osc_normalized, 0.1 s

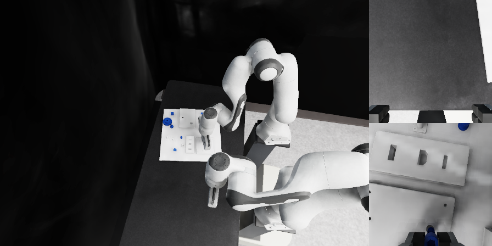R 404 -110 41, 7 2 -100, 33 -94 0, 11. L 324 256 301, -4 0 -100, 0 -100 0, 78. Camera 400 562 1298, 10 -52 -85, -98 -18 0

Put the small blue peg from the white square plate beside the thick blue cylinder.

[-0.007, 0.001, -0.008, 0.014, -0.031, 0.001, 1.00, 0.000, 0.000, 0.000, 0.000, 0.000, 0.000, -1.00]
